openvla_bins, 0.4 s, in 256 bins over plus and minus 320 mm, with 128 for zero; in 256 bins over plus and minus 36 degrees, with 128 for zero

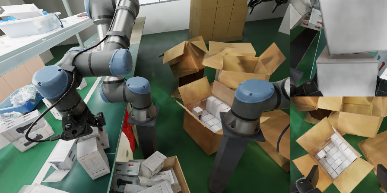R 574 -418 696, 24 39 89, 95 9 -29, 87. L -220 147 586, 5 63 78, -95 26 -15, 70. Camera 1326, -13 -80 -59

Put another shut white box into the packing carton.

128 128 128 128 128 128 254 128 126 127 140 125 131 203
